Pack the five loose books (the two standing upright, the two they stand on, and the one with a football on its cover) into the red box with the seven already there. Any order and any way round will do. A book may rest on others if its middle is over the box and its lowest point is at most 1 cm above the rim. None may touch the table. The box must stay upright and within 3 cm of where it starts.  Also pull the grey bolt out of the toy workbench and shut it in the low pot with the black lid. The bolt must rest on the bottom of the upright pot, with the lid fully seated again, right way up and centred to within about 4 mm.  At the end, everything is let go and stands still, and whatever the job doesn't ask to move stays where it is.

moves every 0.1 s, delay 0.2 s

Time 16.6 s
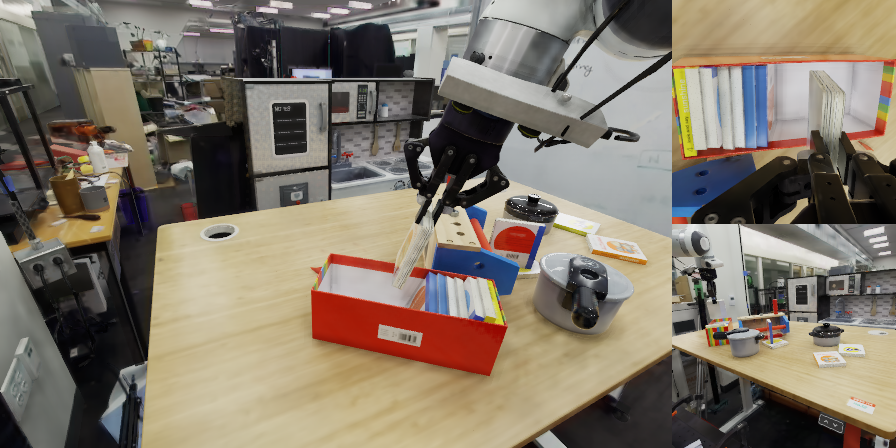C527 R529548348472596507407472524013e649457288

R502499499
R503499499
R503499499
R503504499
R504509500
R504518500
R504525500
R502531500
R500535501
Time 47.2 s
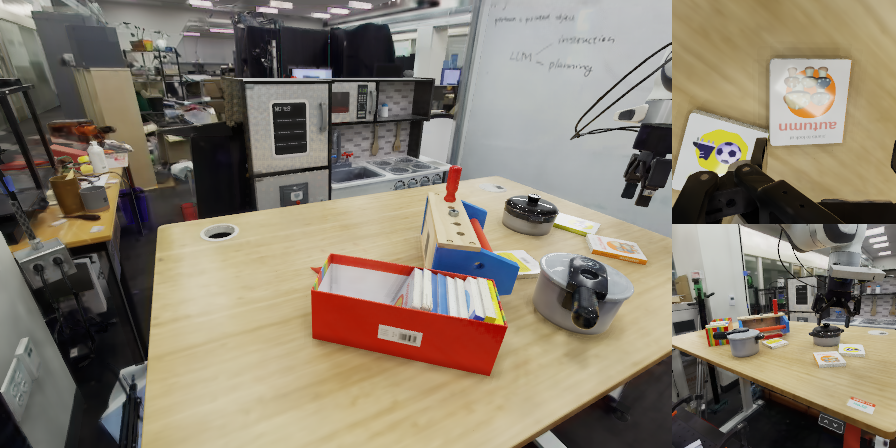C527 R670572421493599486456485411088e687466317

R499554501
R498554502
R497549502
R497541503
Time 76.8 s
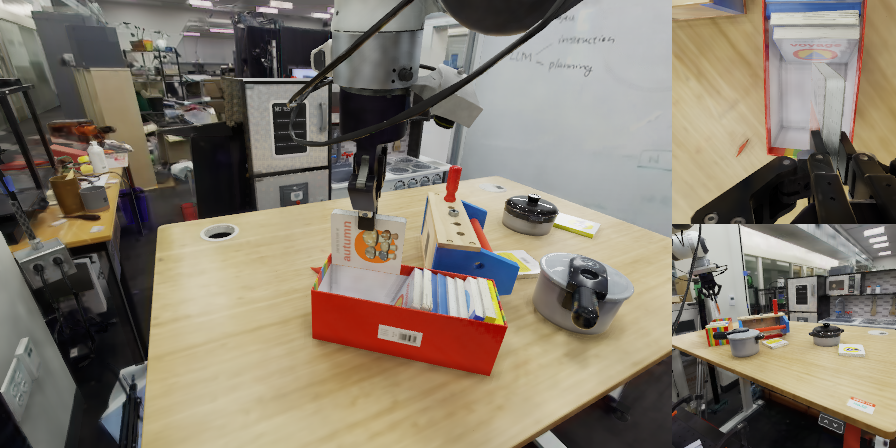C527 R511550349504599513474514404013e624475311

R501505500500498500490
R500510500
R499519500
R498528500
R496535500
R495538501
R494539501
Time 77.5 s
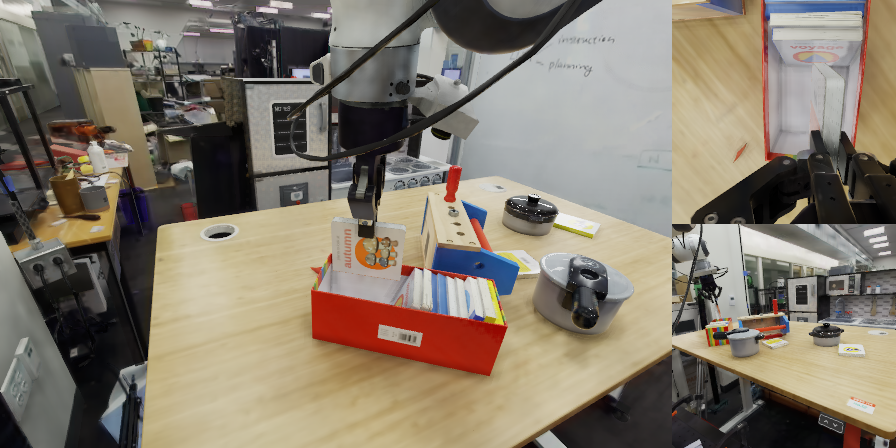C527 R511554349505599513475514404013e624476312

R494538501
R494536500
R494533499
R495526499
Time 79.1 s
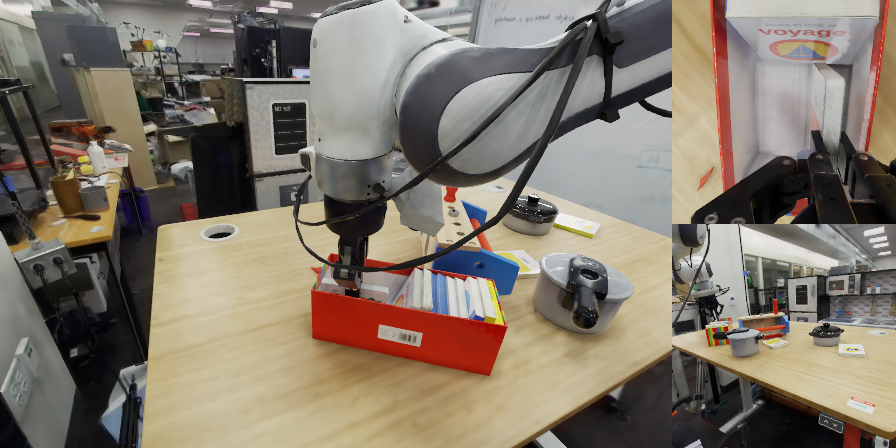C527 R507578348506599513476514404013e618483317

R499503500501500502514
R501502501501500502509
R502501500501500501509
R502499500501500501508
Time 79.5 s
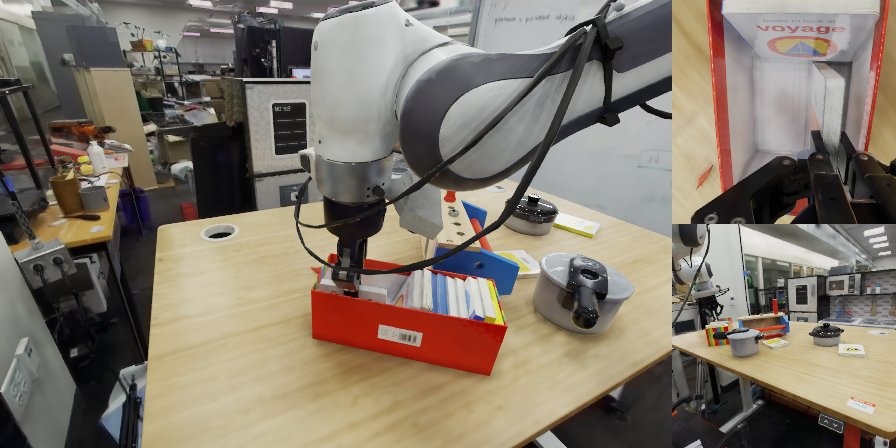C527 R507578348504599513476514404014e618483317

R502499496
R503498496
R503498496
R503498497
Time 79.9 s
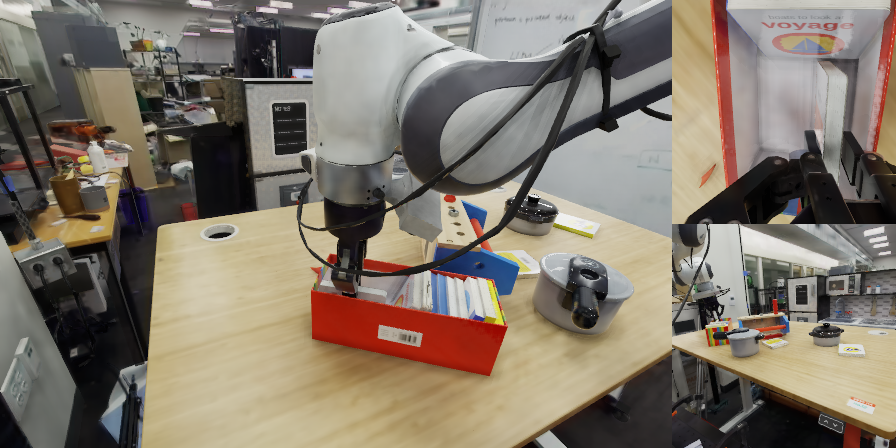C527 R507579349503599514475514404022e619483317

R503499498
R502499498
hold
hold
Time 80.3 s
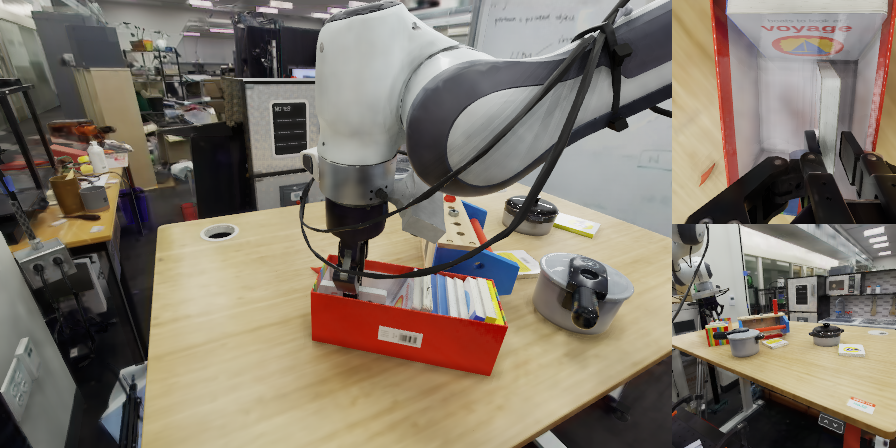C527 R507578348503599515476515404022e619482316

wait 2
R500497500
R500493501
R500487501
R500481502
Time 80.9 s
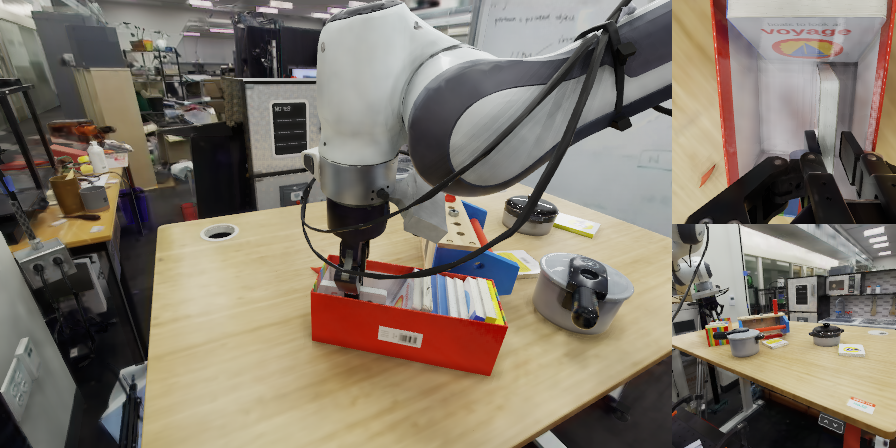C527 R507578348503599514475515404022e619482316

R501473502
R502468502
R509464508499497498500
R516462514498495498500
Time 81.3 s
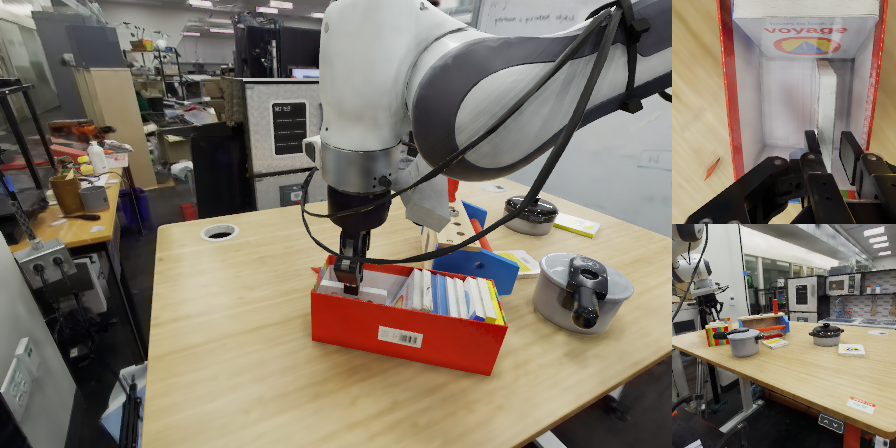C527 R507574348502599514474514404022e621480315

R525467522498493498500
R532473528498493498500
R537481530498492498500
R541486529498492498500
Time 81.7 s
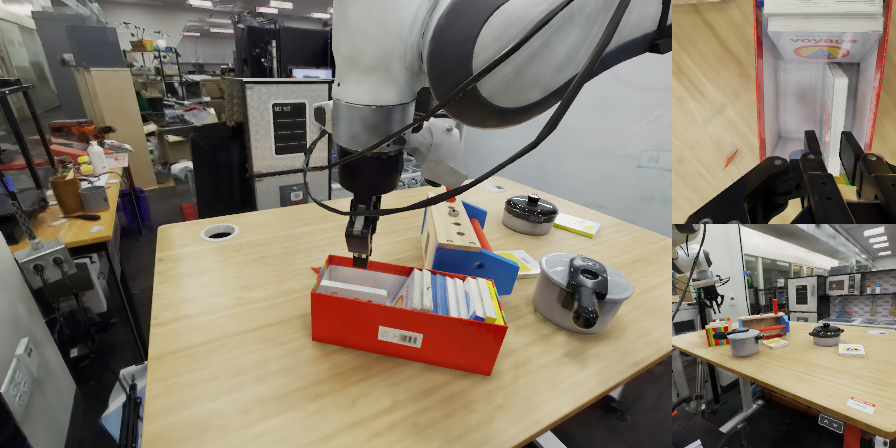C527 R511564352502599514476514404022e625476314

R541489528498491499500
R540489527499491500500
R539490527499491500500
R538490527500491500500
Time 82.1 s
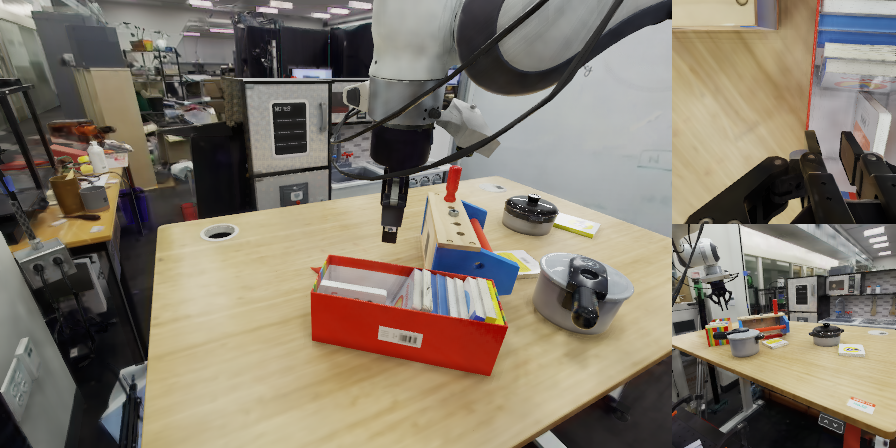C527 R522560361502599512481512403022e633472315

R537491527500491500478
R537491527500491501478
R536491528499491501481
R536491528499490501491
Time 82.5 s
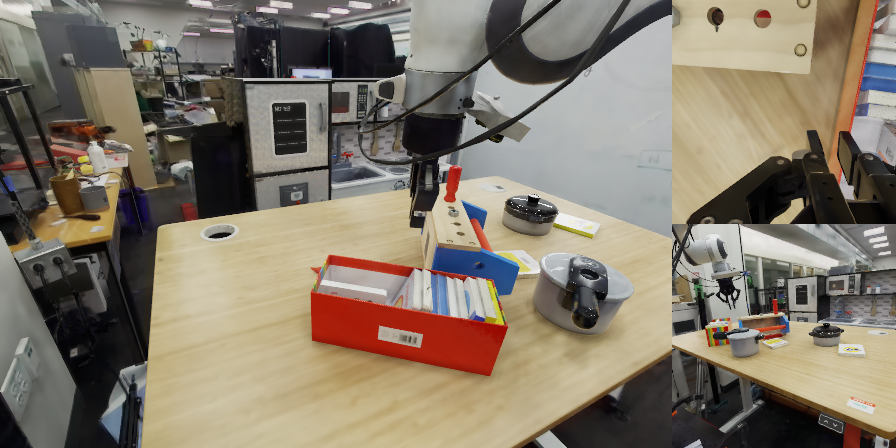C527 R534558370502599511487511402014e640467313

R536491529499490501500
R535492528500490501500
R534492528500491501500
R534492528500491502500
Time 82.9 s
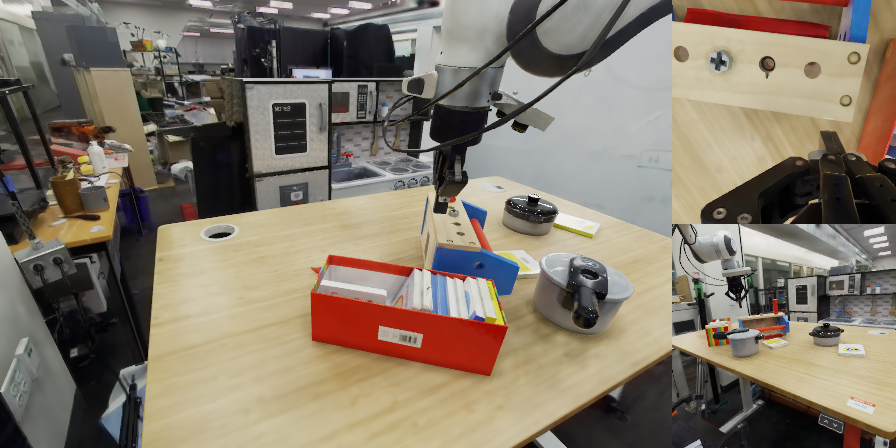C527 R546557378502600509492510401000e645465311

R533492528500490502500
R534492529500490502500
R533492529500490501500
R533493530500490501500
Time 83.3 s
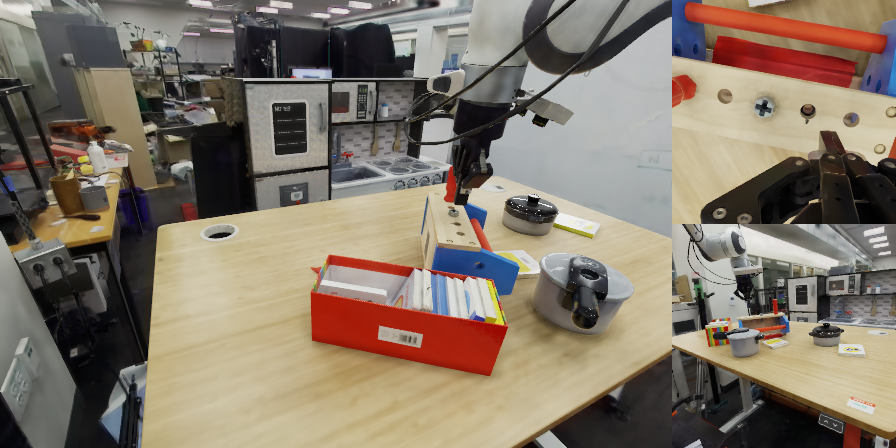C527 R558557387501600509498509400000e649463310

R532493530500490501500
R532494531500491502500
R532494531500491502500
R533494532500491502500
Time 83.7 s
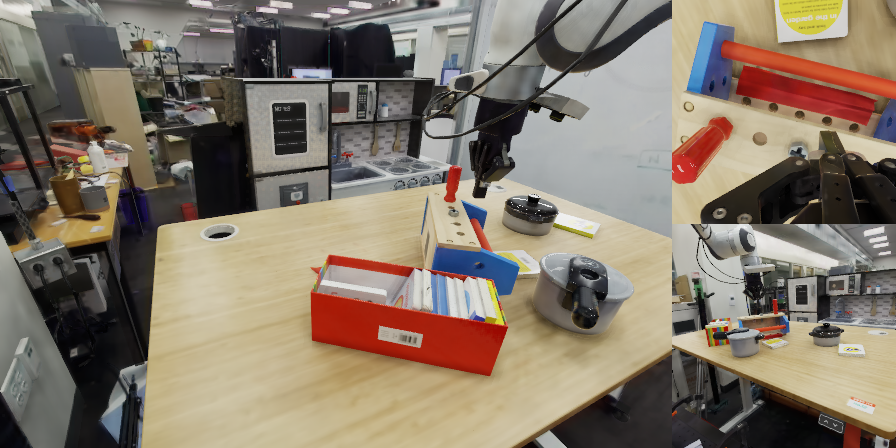C527 R569557395501600507504507400000e653462309

R533494532500490502500
R532494533500490502500
R532495533500490502500
R531495533500490502500
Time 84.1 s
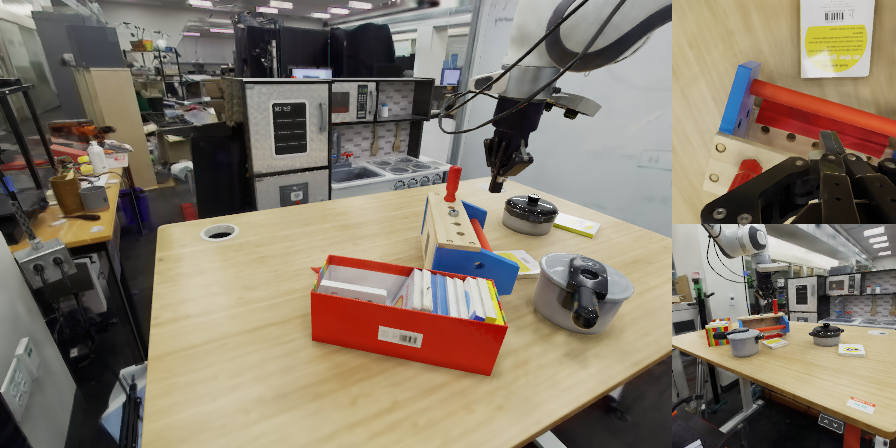C527 R581557404501600506509506401000e656462310

R530496534500490502500
R529496535500490502500
R528497537499490502500
R527498538499490503500
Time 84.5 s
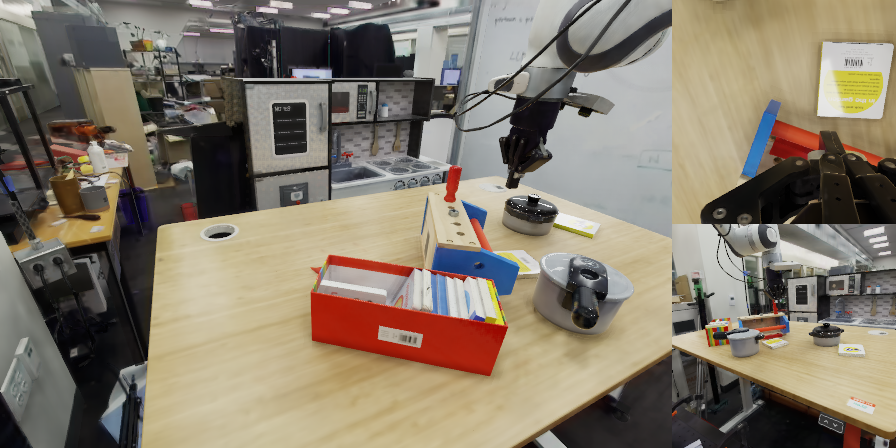C527 R594558412501600506515506401000e659462312

R527500540499490503500
R527501541498490502500
R528502541498490502500
R529502542498490501500
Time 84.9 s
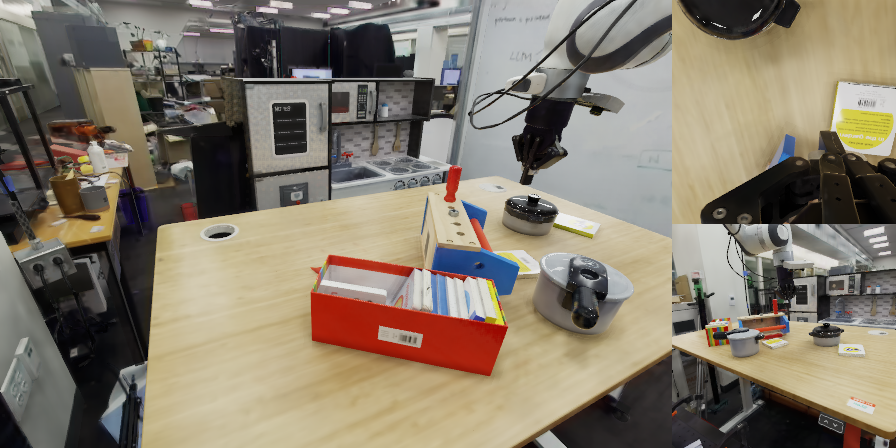C527 R605558420501600506521505402000e662463314

R531503542498490501500
R532503542498490500500
R533504542498490500500
R533505541498490500500
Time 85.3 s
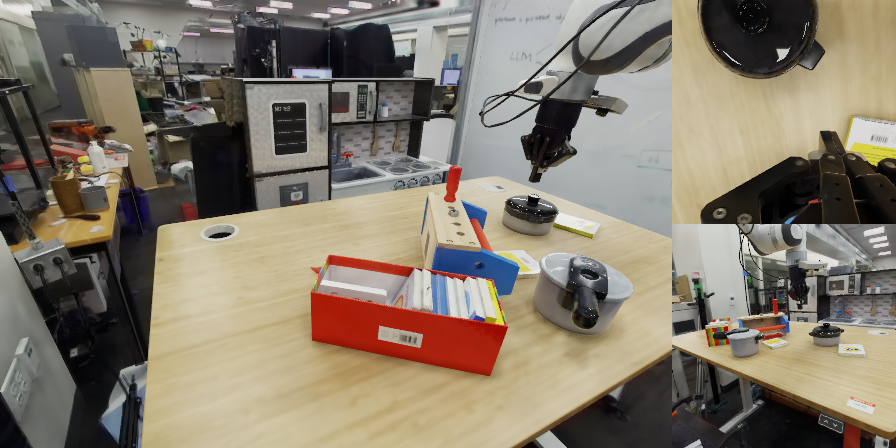C527 R615560428499600505526505404000e665465319

R533507541498490500500
R533508542498490500500
R534509542498490500500
R534511542498490500500
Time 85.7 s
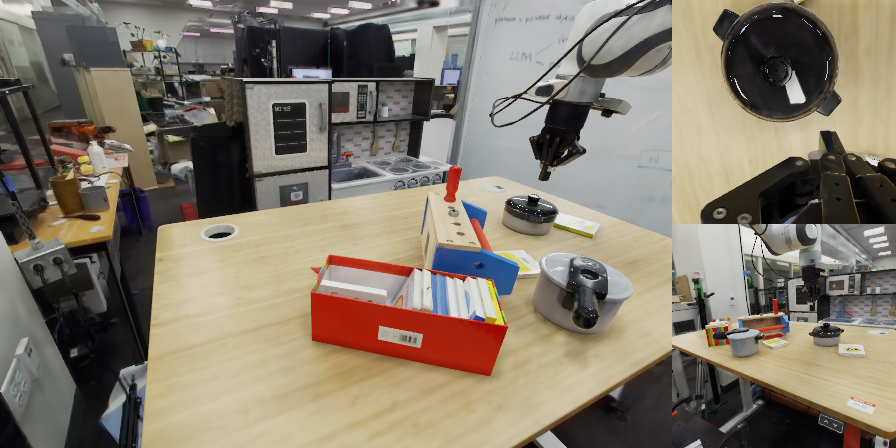C527 R626562437499600504532504405000e669469325

R534513542498491500500
R535514541498491500500
R534517541498491500500
R534519540498491500500
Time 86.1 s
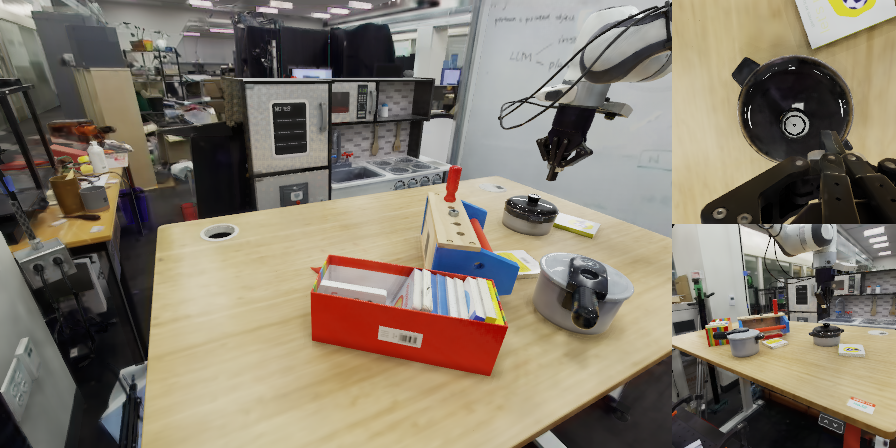C527 R636564446500600503538503407000e672474331

R524515532498492500500
R521517529498492500500
R519517527499493500500
R519517526499493499500
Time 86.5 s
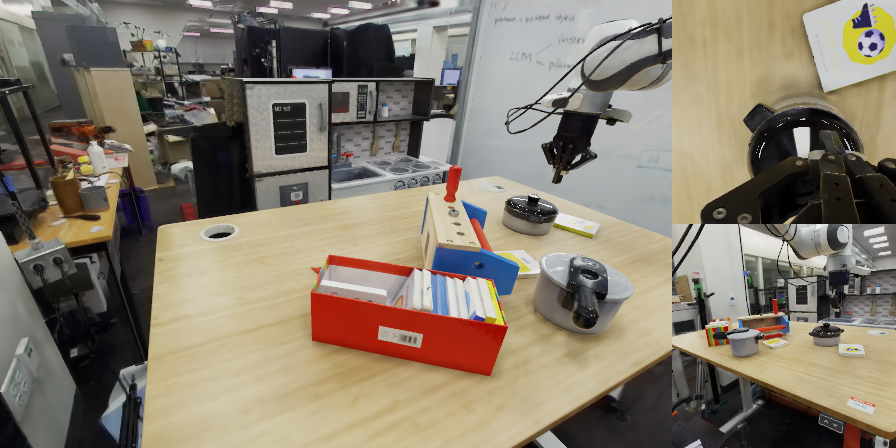C527 R645569453499600502542502409000e675480337

R516514521499494499500
R513515518499494499500
R510515516499495499500
R509515514499495499500
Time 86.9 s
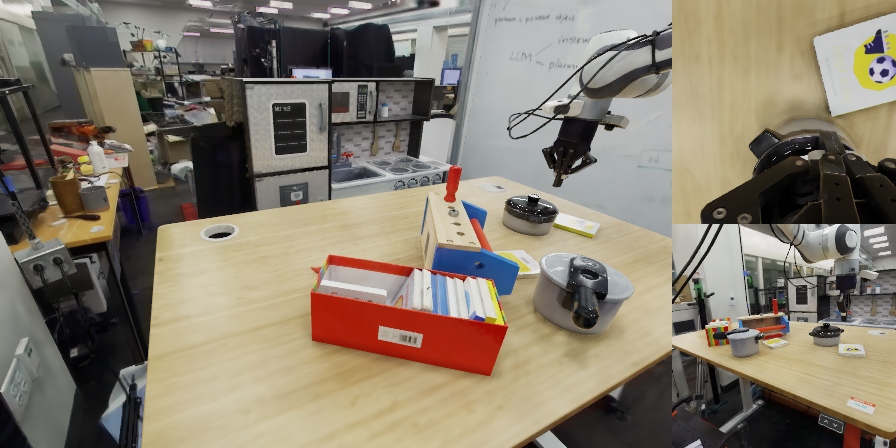C527 R650573458499600501545502411000e677484341

R509515514499495499500
R509514513499495499500
R508514513499495499500
R508513513499495499500
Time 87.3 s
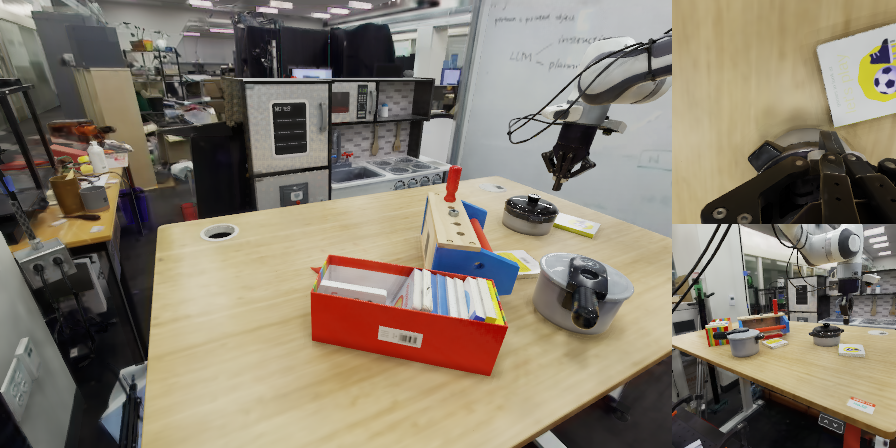C527 R651576459499600501547501412000e678487343

R508513513499495499500
R507511512500496498500
R506508512500496498500
R505506511500496498500
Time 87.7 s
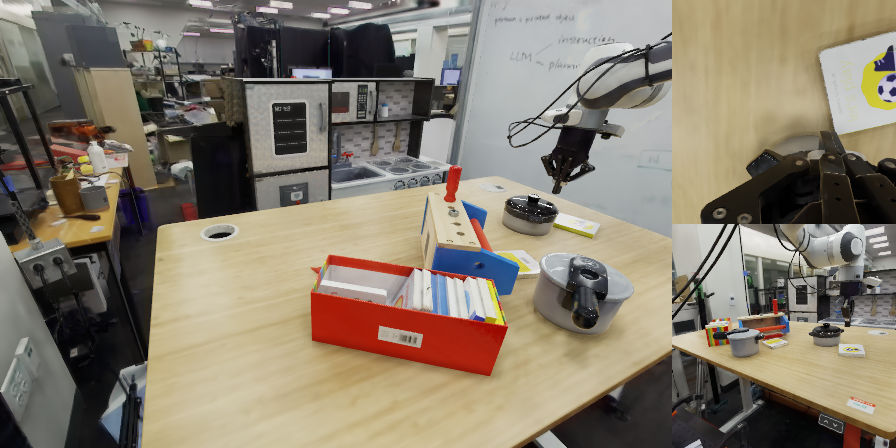C527 R652579459498600500548501412000e678488344

R504505511500497499500
R504505511500497499500
R504505510500497499500
R504504509500497499500
